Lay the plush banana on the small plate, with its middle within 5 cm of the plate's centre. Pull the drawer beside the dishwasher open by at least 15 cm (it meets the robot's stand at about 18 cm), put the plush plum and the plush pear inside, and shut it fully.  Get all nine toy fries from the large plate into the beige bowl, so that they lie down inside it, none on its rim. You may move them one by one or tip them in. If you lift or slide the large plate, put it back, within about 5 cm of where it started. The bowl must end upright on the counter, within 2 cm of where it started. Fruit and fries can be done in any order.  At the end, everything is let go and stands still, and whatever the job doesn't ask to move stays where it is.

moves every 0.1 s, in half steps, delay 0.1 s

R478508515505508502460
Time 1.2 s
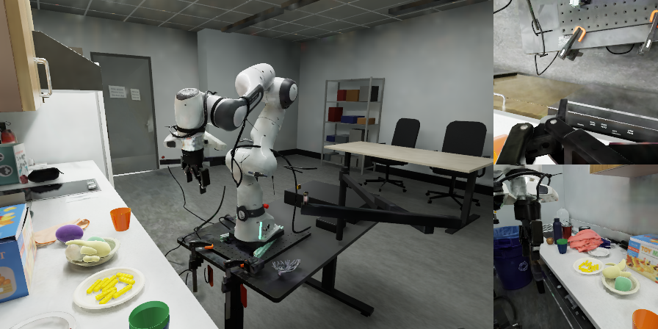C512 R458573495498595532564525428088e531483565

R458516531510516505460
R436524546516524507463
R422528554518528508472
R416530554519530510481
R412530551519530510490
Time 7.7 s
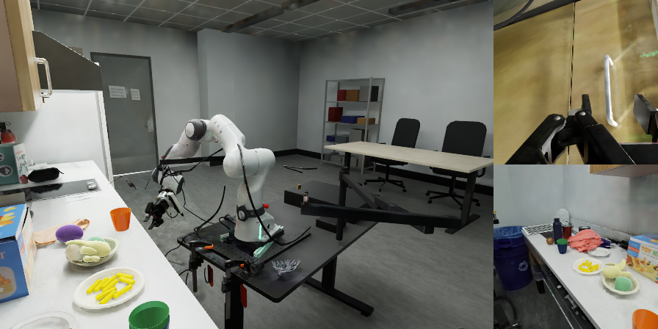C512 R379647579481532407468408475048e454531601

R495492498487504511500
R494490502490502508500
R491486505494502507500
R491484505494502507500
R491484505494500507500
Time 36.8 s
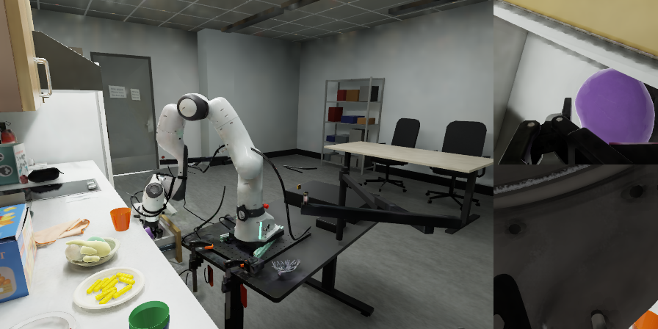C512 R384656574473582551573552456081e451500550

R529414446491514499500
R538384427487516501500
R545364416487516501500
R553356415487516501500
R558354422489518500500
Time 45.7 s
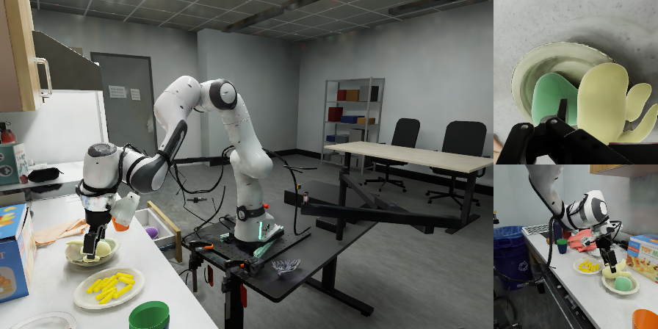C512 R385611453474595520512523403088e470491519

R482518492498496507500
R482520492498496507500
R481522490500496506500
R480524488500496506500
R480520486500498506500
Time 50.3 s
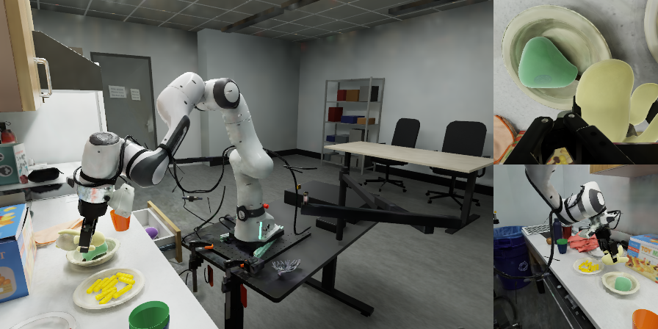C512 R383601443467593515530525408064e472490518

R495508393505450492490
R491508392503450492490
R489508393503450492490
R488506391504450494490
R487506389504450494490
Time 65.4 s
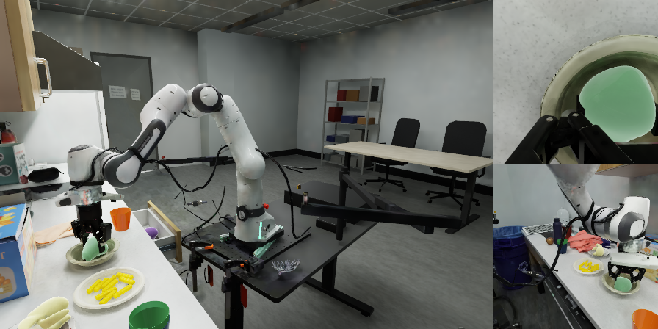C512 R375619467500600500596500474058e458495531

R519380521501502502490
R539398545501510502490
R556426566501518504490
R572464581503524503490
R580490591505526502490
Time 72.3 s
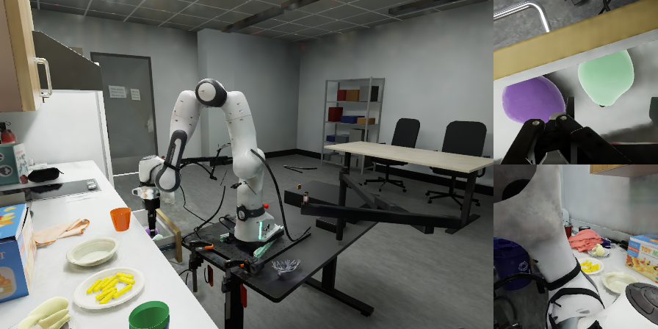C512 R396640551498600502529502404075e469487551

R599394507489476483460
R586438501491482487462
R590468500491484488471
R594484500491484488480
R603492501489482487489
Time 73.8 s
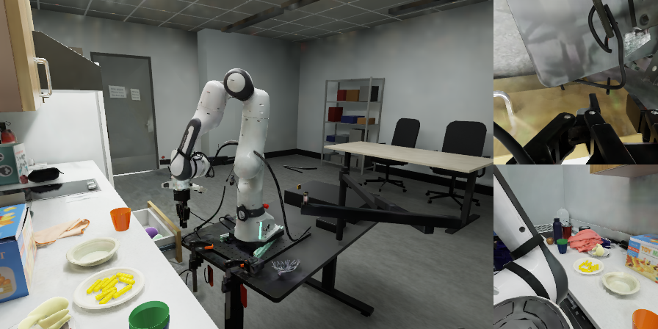C512 R431636551503599486549486414034e495478545

R472524489493494509500
R467514487493494509500
R463510487493496509500
R453514479492496512500
R446520471491496514500
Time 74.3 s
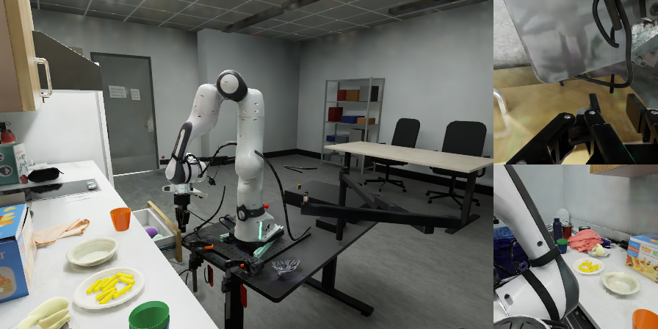C512 R429640549497598482551486415034e487480545

R431528460488494520500
R419536452487494522500
R405542442486494525500
R391544435484494525500
R383546431482494526500
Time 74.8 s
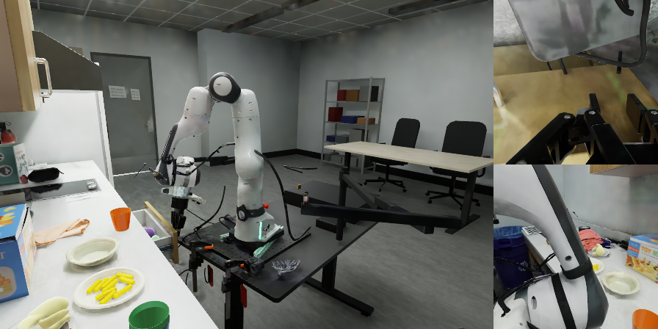C512 R422644544486596477552488416034e478483545

R379546431482494526500
R379546431484496525500
R383542431484496525500
R402532439485496521500
R409528441483496524500
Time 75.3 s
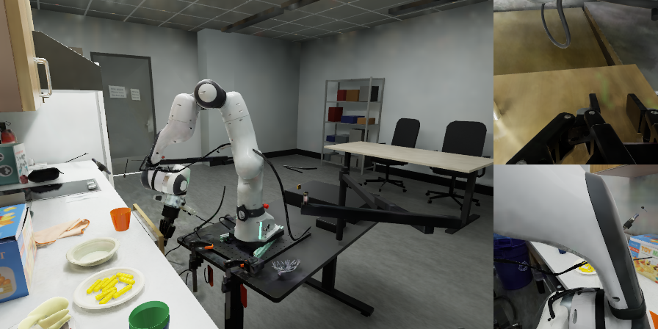C512 R408651536475593471555489417034e463490546

R415522447483496524500
R419518452484496525500
R431512460487496522500
R434508461487496522500
R435506461489496521500
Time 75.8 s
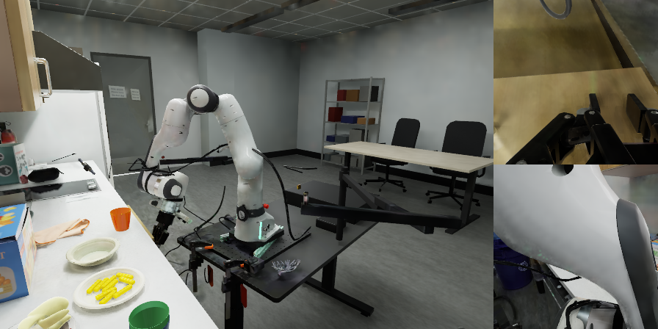C512 R402655532469589466556489418034e457494546

R439504464488498520500e478518483
R441502463491498516500e481516477
R441500463492498514500
R445498463494498513500
R445498463494498511500
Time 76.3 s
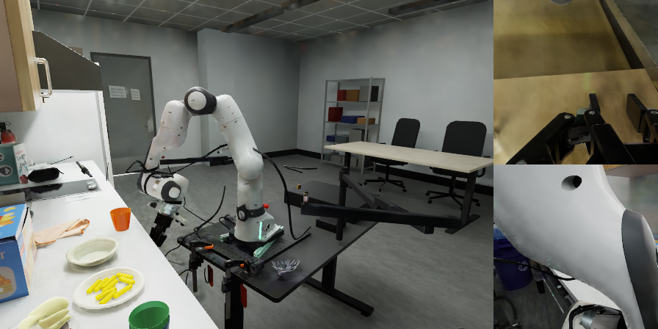C512 R398656530465587464557489419034e455496544

R445498463494498511500
R448498464494498511500
R451498467493500509500e486512482
R456498470493500509500e488510481
R459498473493500509500
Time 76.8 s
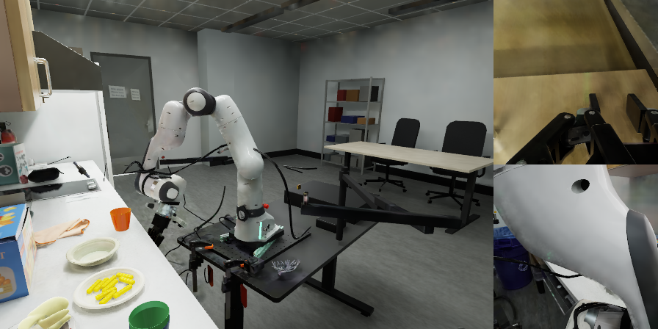C512 R396657528465586464558490419034e454497542

R461496472493500509500
R461496472491502510500
R464496473492500507500
R471496479494498507500
R482496488
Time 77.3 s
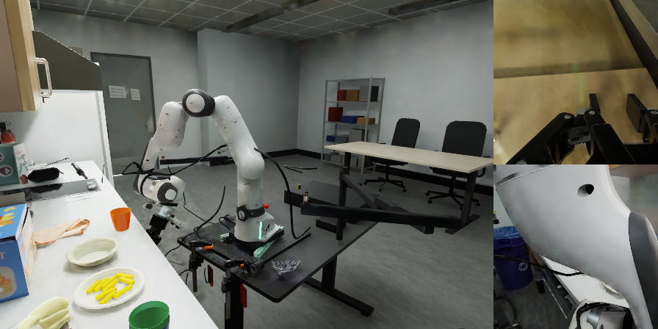C512 R393657526463585462557489419034e453497541

R492496495
R492496495
R492496495
R492496495
R492496495
R492496495
R492496495
R492496495
R492496495
R492496495
R512480508
R532462522
R553424531502500506500
R573388540505502509500
R589354541511504511500
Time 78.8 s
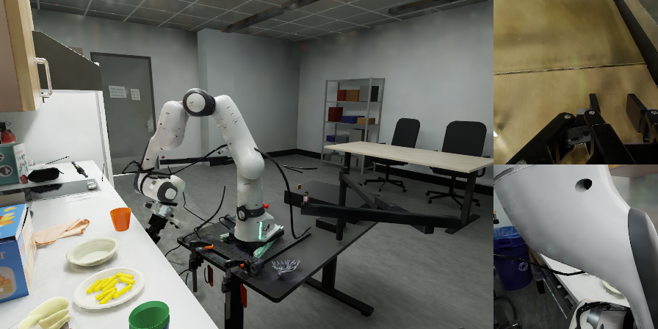C512 R391655526461584461558489419034e454497541

R583378539511504506500
R589368536514506508500
R585368508514504503500
R583362483513502501500
R571374456510496498500
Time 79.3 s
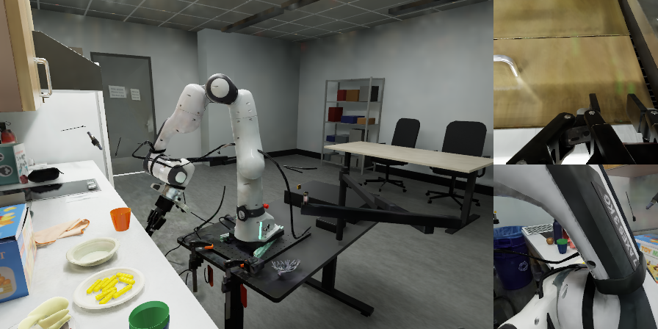C512 R397632527454581464557496418034e478483542

R559388443509494496500
R547418443508492493500
R536442448508494488500
R531470480509498490500
R521484483508498488500
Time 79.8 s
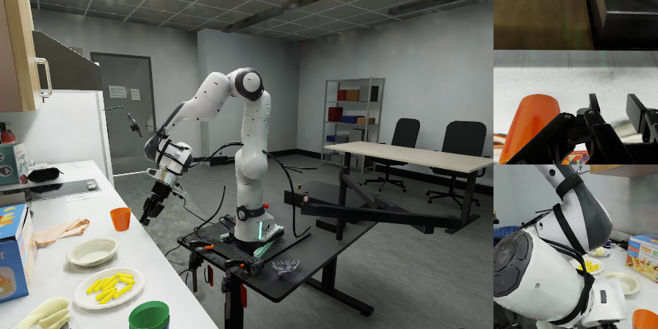C512 R400613510458581460562494422034e499478541

R515488479508498486500
R508490465506496483500
R503486445504494481500
R494486436502494482500
R490492435501494480500
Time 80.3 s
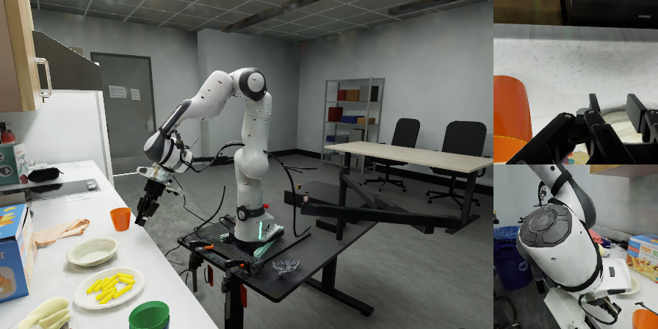C512 R400609498468585458566488426034e500478540

R486500435502494478500
R482506436503492475500
R477510436503492473500
R475512435502494471500
R473514435503494469500
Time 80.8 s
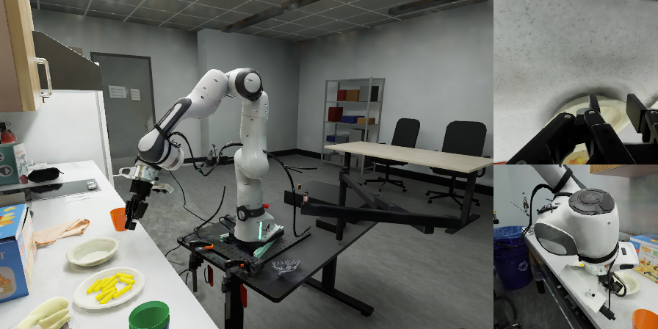C512 R399606483481587454569478431034e496478538

R470514434503494469500
R470516432505494468500
R469516431504492466500
R471516430505492462500
R470516428506492459500
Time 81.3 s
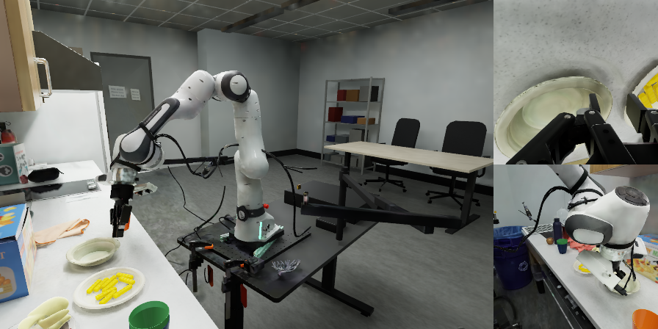C512 R395606465504588453567463436034e482482534

R469518431506492459500
R470518439507494463500
R472520449507494469500e417552463
R478518470507498480500e444540472
R481516479509498484500
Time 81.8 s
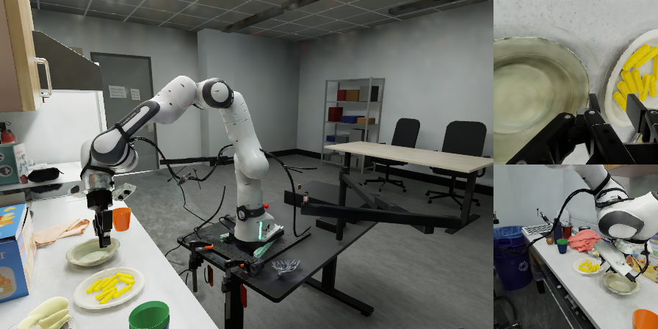C512 R393606452525585453562449440034e467489529

R487512488509498486500
R486508492510498487500
R486508497511500489500
R487510499509500490500
R489510500509500490500
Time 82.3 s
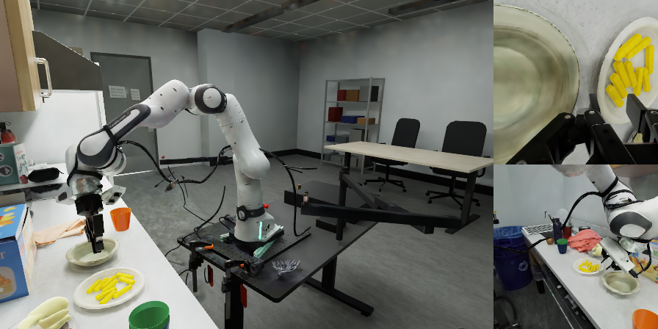C512 R391607445534582454558443442034e461495525

R489512500509500490500
R488512502510500492500
R490512508510500494500
R492510512509502496500
R494510517510502498500
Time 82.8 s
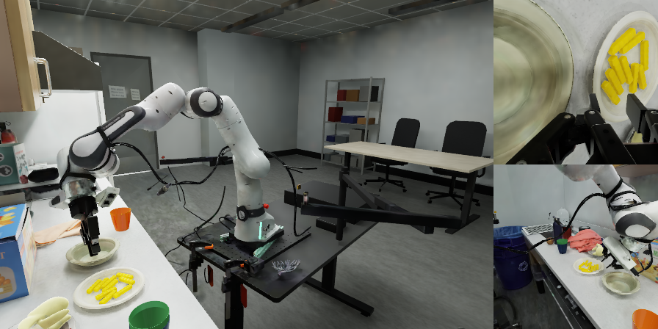C512 R390607442539580455556441442034e457498524

R495508519510502498500
R495508521510502498500
R495508521510502498500
R496506517506502500500
R498504511
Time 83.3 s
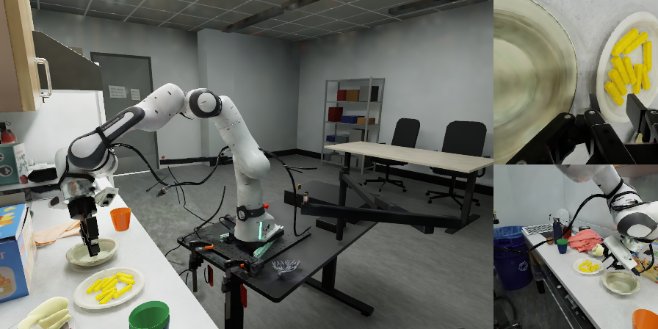C512 R389608443539581457555442441034e456498524

R500502506
hold
hold
hold
R521496492507494512500
R538492481513488523500
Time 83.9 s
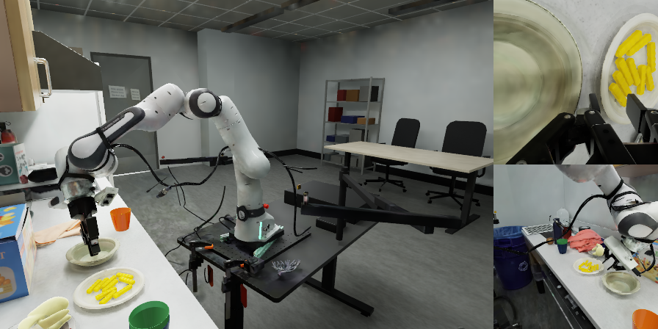C512 R389608444539582458556443440034e457498523

R557488470520484535500
R569480463521482543500
R578478463522480547500
R581476471521480548500
R577480477521480548500
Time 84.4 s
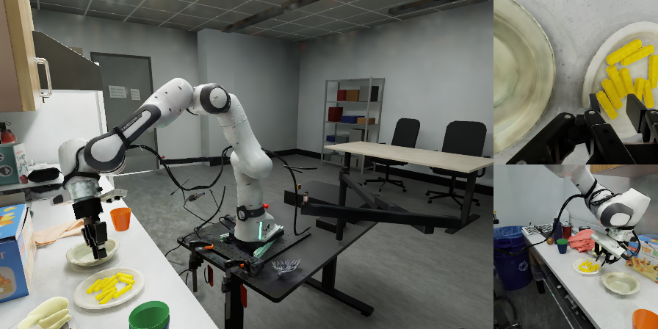C512 R397608437527593474572463441034e465494520

R576486481519482549500
R575490482519482549500
R574492480518480547500
R573492478518480547500
R572492476517478545500
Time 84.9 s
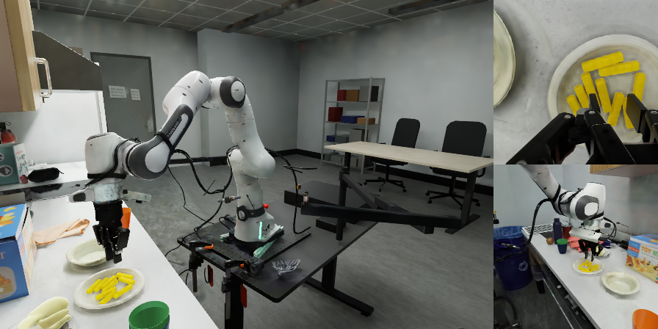C512 R410606431502600492586494449034e478488517

R572494475515478546500
R571496473515478544500
R571498473515478544500
R570502471514476542500
R567504474515478539500
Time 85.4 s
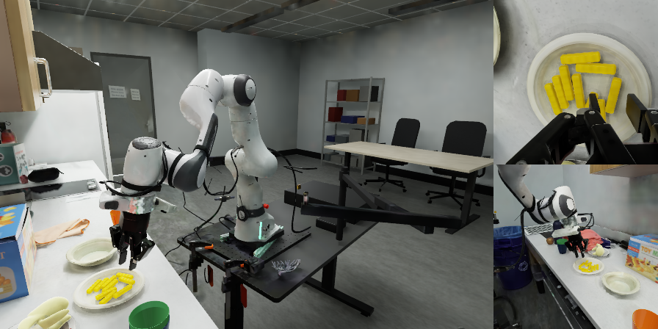C512 R421606425476597504589524461034e485486515

R561504481515480533500
R553504486515484527500
R536506493508490516500
R528508494508492514500
R524510495509492512500
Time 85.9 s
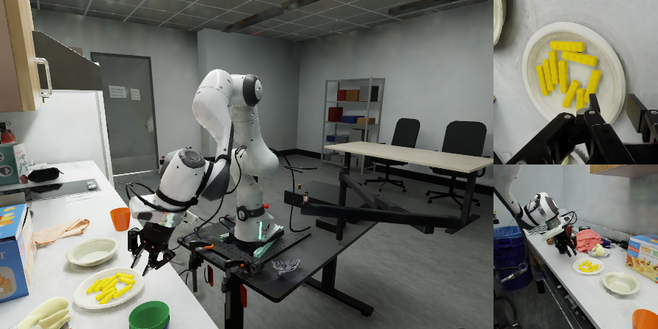C512 R431606420454588509585547475034e490486511

R525510493509492512500
R528510489508492510500
R529508487505492509500
R528508485505492509500
R526508484506492510500
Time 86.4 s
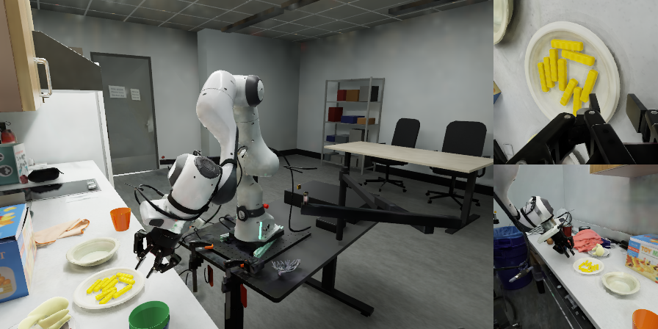C512 R434607419447584511582554480034e491487510

R523508487505494507500
R519506488503494503500
R513506491
R510504494
R510504494
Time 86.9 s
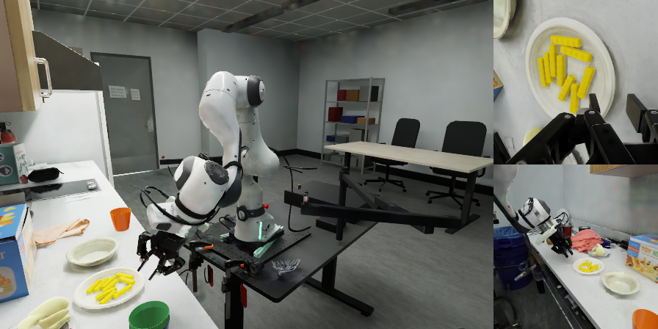C512 R435608418443582511580558482034e492488508

R511506496
R511506496
R509504496
R507502495
hold
hold
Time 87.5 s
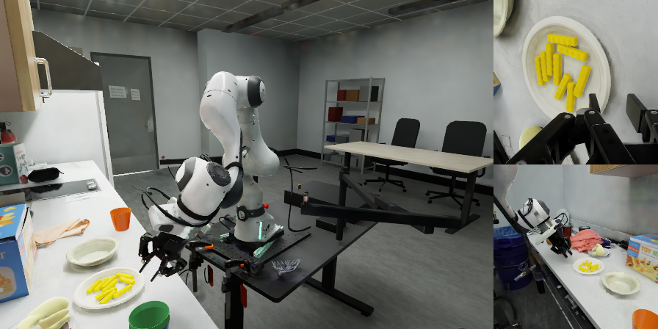C512 R437608418443582511580558483034e492488508

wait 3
R487518505
R473538508
R461552509
R456560508
R462552502
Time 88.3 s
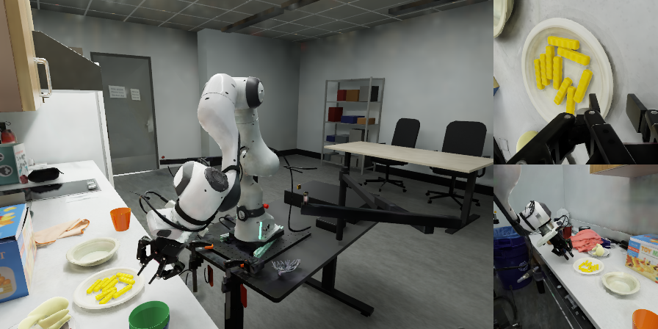C512 R435611419443581512580559485034e491489506

R471542496495502498500
R480530493493502498500
R484522491493502498500
R484518493491502499500
R481518495491502499500
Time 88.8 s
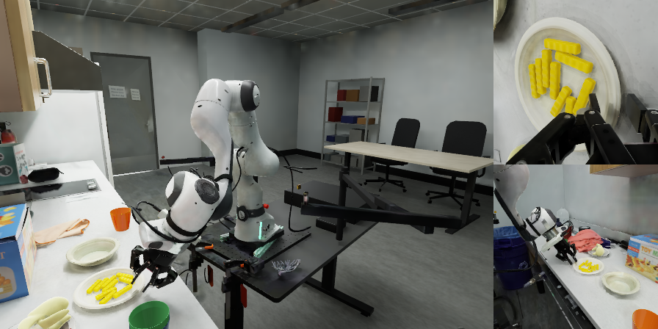C512 R429618420443581514580558487034e487492503

R477518496491502499500
R476518499491502499500
R481514496491502499500
R488510496491502499500
R500514494491502499500
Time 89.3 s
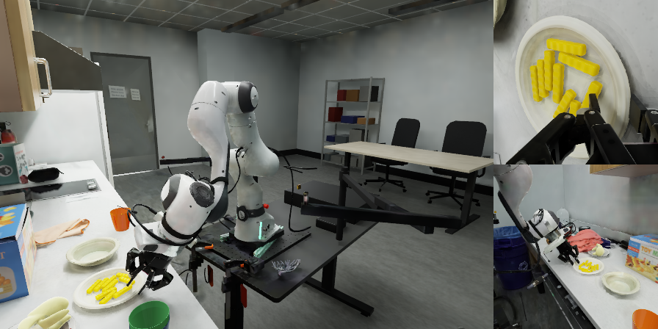C512 R426620421443581514580559487034e486493502

R507520491493502498500
R508520493493502498466
R508520493493502498466
R508518493493502498469
R505514492493502498478
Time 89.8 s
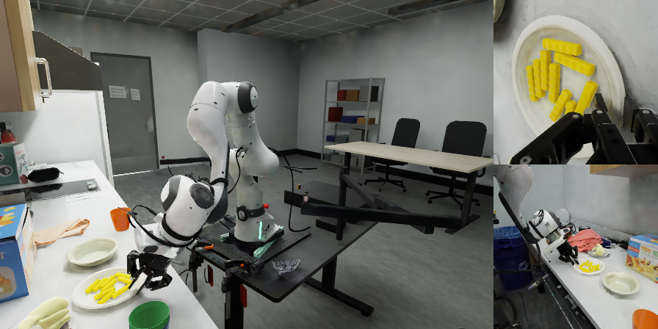C512 R426621421443581514580559487018e486493501

R503510492491502499487
R503508492491502499489
R504510494493500498489
R505510496495500498489
R506510498
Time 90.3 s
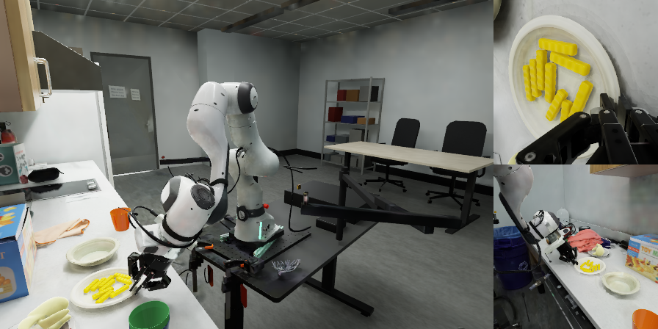C512 R426622420443581513579559485012e486494501

R506510500
R507510502
R508508503
R508484503
R508458503
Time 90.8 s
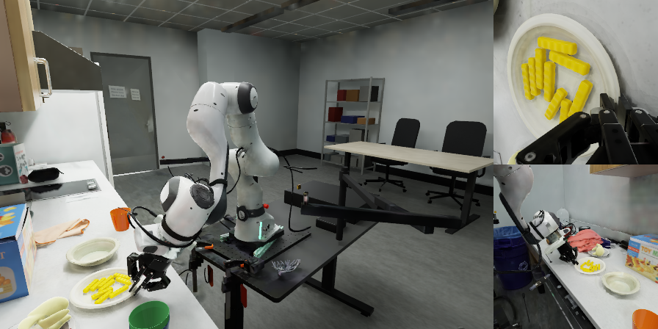C512 R426622419443581512580558484012e486493501

R508432503
R507406506
R502412512
R503428518506500500490
R501450525509500501490
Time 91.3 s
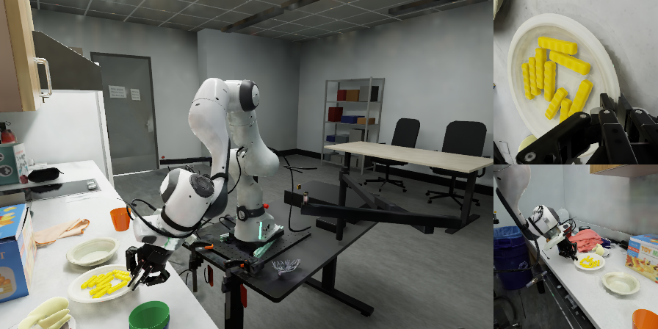C512 R427615416444582508580557481012e487492504

R503466531511500500490
R503472531513500499490
R503470529511500500490
R502470527511500500490
R500476522507500502490
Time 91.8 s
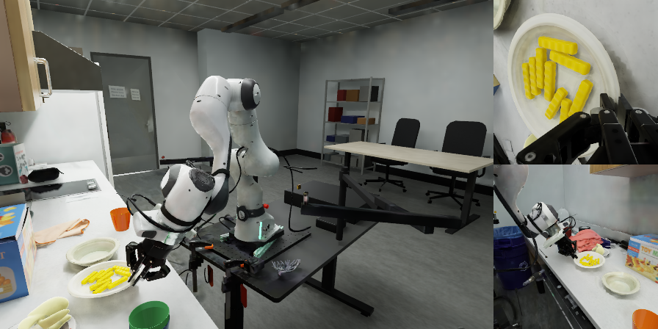C512 R427612417444582509581557483012e488490505

R498486516
R497496510
R497504503
R497506499
R499504496
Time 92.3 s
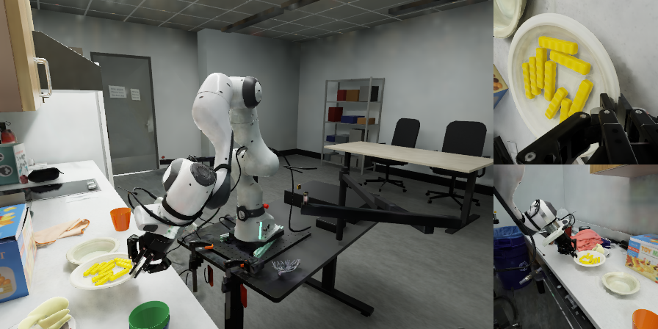C512 R427609420444582511580558484012e489488508

R500504494
R500504494
R500504494
R498504494
R498504494
R498504494
R498504494
R498502494
R498502494
R497500493
R498500494
R498500494
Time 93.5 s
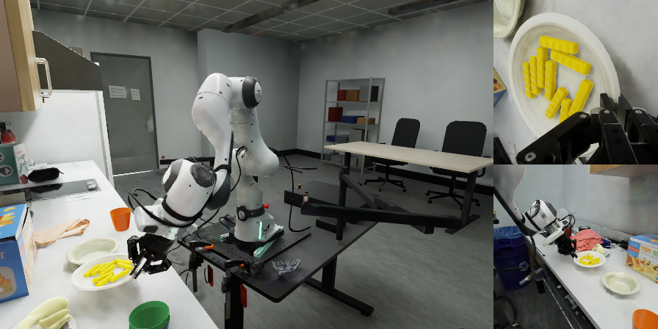C512 R427610420444582511580557484011e489489508

hold
hold
hold
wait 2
R484488504499516496490
R469476510496530491490
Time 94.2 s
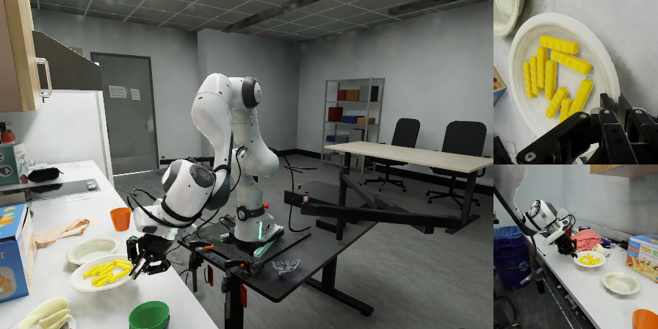C512 R427610419444582511580557484011e489489507

R454464515495544487490
R444458517494550485490
R445460519494550485490
R450464519496550484490
R456468524495546481490
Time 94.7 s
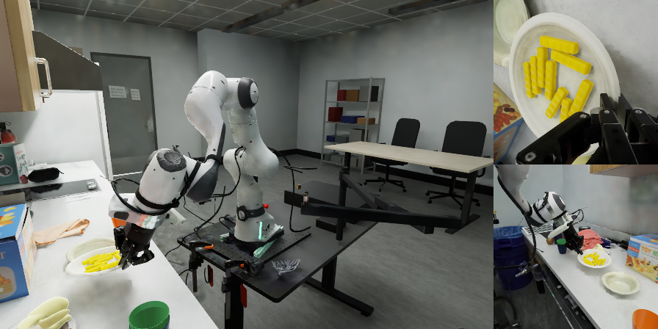C512 R419603422455587520577549459011e486489508

R458470525492544479490
R455466534483530472490
R453462544476516466490
R454454552472504466490
R458446553469500469490
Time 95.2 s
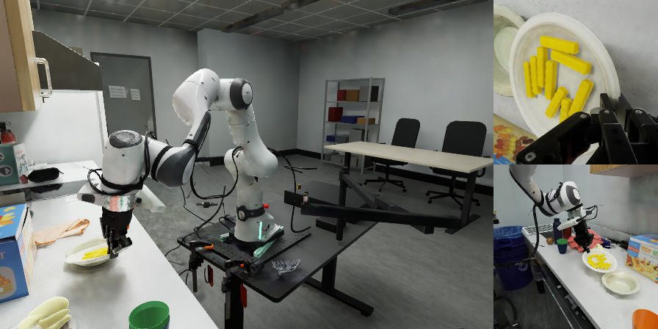C512 R410598427475595520571532438012e482490510

R473446547468496474490
R488452541469496475490
R500460534472494478490
R503464531473494480490
R506472526480494486490
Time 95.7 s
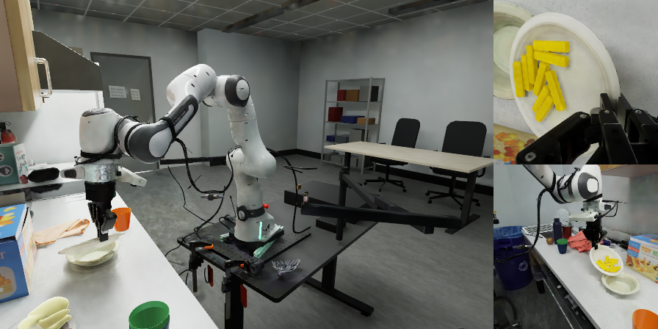C512 R402590432491600503574509433012e481486518

R507480523483496489490
R508484521486496492490
R509488518489496494490
R509488518489496494490
R508486521489496494490
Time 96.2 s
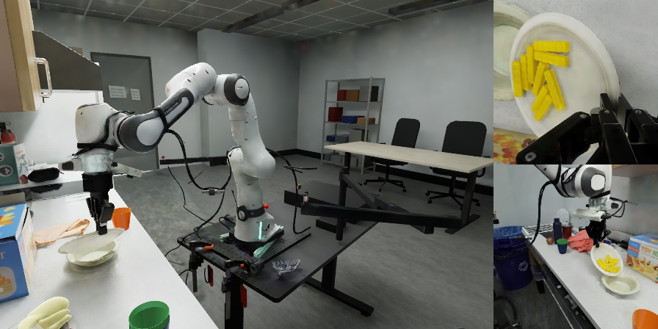C512 R401586434500600493574495433012e481485522

R508486521489498494490
R507484523490498495490
R507484523492498495490
R509484524491496493490
R509484524491496493490
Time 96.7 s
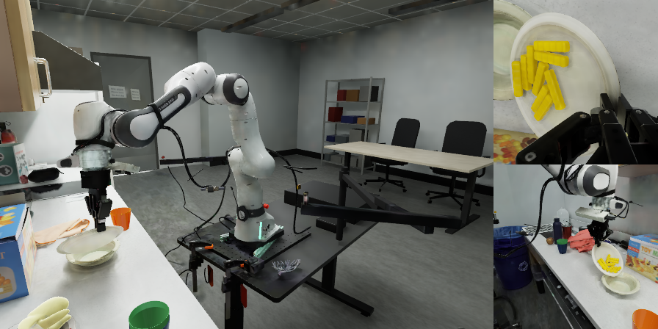C512 R399585435503599487574489434012e481485523

R510486526491496493490
R510484526493496492490
R511484528492496490490
R509480533489496487490
R505474536485496484490
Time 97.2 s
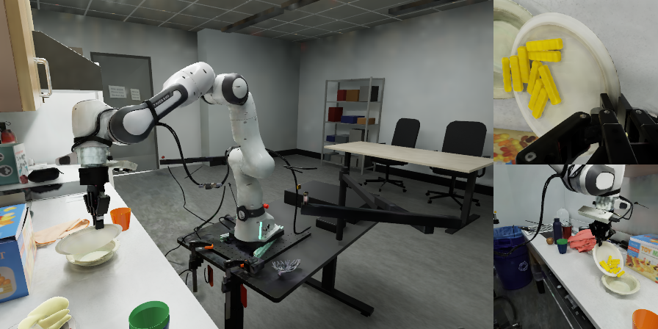C512 R398583436507598482574482435012e480485524

R501470540482498481490
R499468541479496480490
R495464543477496479490
R492462542476496477490
R487460544471496475490
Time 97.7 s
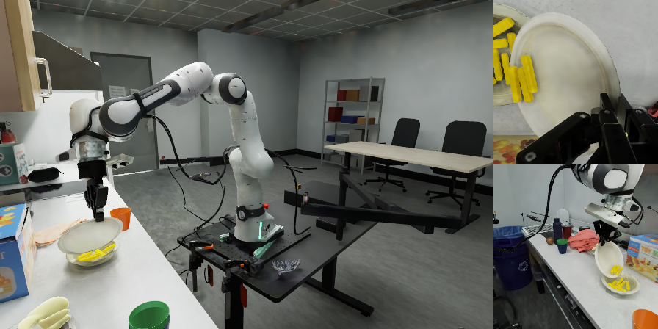C512 R396580442518594470570467437012e479484527

R481458546467496470490
R477462545465496471490
R475470540468496474490
R475480531474494478490
R485488517482494486490
